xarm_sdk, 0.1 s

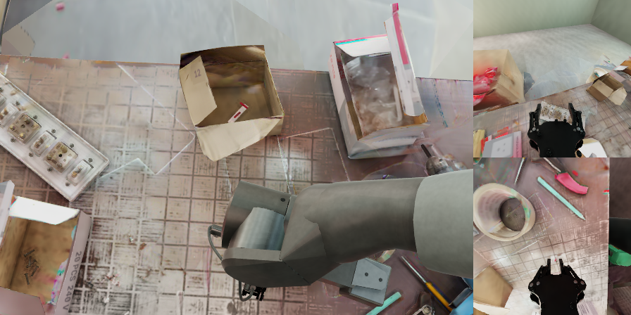R 295 -41 37, 0 0 -100, -97 24 0, 20. L 471 333 212, 80 -23 -56, -26 -96 2, 70. Camera 149 -22 949, 31 3 -95, 9 -100 0
right.set_servo_cartesian([295.3, -40.8, 36.8, -179.8, 0.0, -104.0])
right.set_gripper_position(248)
left.set_servo_cartesian([471.3, 332.6, 212.5, 177.5, -56.1, -13.3])
left.set_gripper_position(850)

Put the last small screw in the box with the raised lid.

right.set_servo_cartesian([296.7, -39.1, 35.0, -179.7, 0.0, -113.1])
right.set_gripper_position(254)
